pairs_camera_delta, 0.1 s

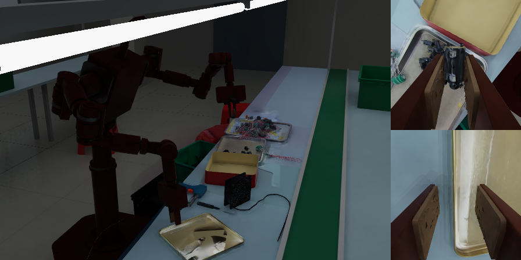R -75 339 1513, 11 98 19, 55 10 -83, 27. L 187 -78 2011, 9 100 1, -97 9 -24, 14. Camera 861, 0 -94 -34

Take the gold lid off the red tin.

R: position x=+0 y=-7 z=-3 rotation rx=+0.0 ry=+0.1 rz=+0.0 grip=+1 | L: position x=+0 y=+0 z=+0 grip=-14
